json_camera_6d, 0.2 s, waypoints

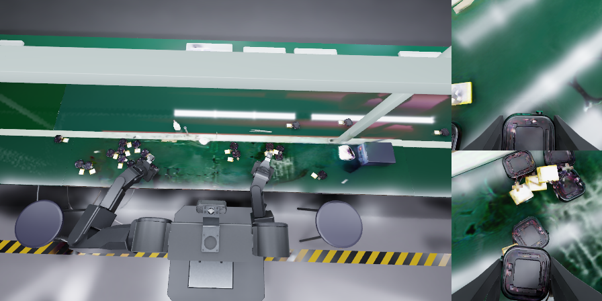R 202 85 1239, 23 -22 95, 92 38 -13, 43. L -388 94 1264, 35 -15 93, 76 62 -18, 45. Camera 1261, 1 -33 -95
{"right": {"position": [0.202, 0.085, 1.239], "rotation": [0.331, -0.898, -0.291, 0.916, 0.379, -0.129], "gripper": 0.043}, "left": {"position": [-0.388, 0.094, 1.264], "rotation": [0.546, -0.770, -0.330, 0.763, 0.620, -0.185], "gripper": 0.045}}

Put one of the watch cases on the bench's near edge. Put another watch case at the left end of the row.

{"right": {"position": [0.202, 0.083, 1.237], "rotation": [0.327, -0.895, -0.304, 0.917, 0.378, -0.127], "gripper": 0.033}, "left": {"position": [-0.388, 0.094, 1.264], "rotation": [0.546, -0.770, -0.330, 0.763, 0.619, -0.184], "gripper": 0.035}}
